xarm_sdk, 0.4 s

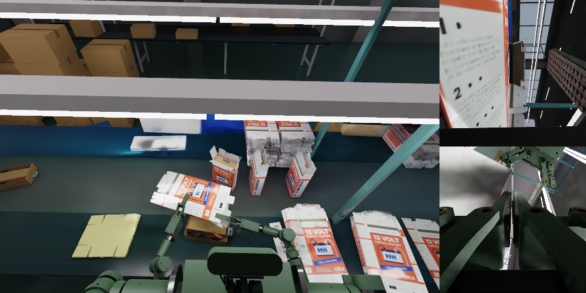R 392 54 270, 28 96 0, -36 10 93, 2. L 474 221 289, 96 -29 -5, 5 -1 100, 76. Camera -75 57 1292, 69 0 -72, 1 -100 1
right.set_servo_cartesian([391.8, 54.4, 270.1, 89.9, 22.2, 163.7])
right.set_gripper_position(19)
left.set_servo_cartesian([474.0, 221.5, 288.8, 93.1, 0.1, 73.4])
left.set_gripper_position(759)

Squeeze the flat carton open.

right.set_servo_cartesian([382.0, 57.8, 282.9, 89.6, 51.8, 163.5])
right.set_gripper_position(0)
left.set_servo_cartesian([474.1, 222.4, 289.2, 93.1, 0.0, 73.5])
left.set_gripper_position(778)
